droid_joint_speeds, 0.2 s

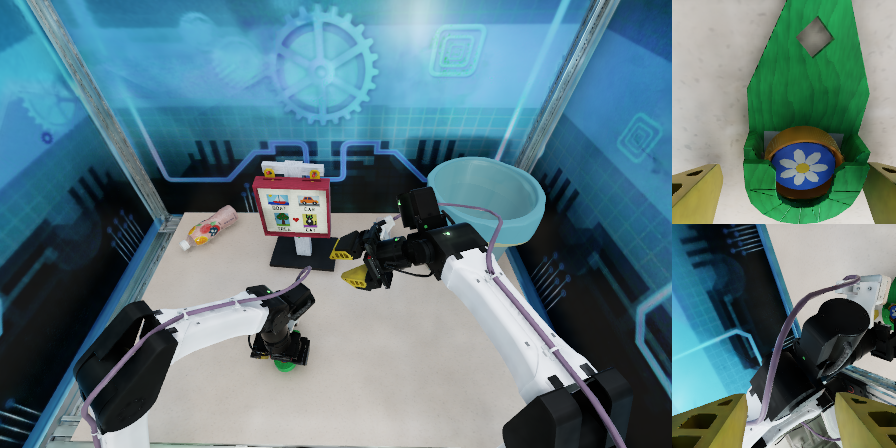R joints 18 93 91 -48 -51 60, 332 -57 302, 12 87 -48, -31 -43 -85, 46. L joints -40 112 72 -50 0 -33, 263 84 20, 0 1 -100, -12 -99 -1, 75. Camera -42 -63 807, 69 3 -72, 2 -100 -1

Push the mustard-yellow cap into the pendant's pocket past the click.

[0.00, 0.00, 0.00, 0.00, 0.00, 0.00, 0.50, 0.00, 0.01, -0.01, 0.01, 0.00, 0.01, 0.19]
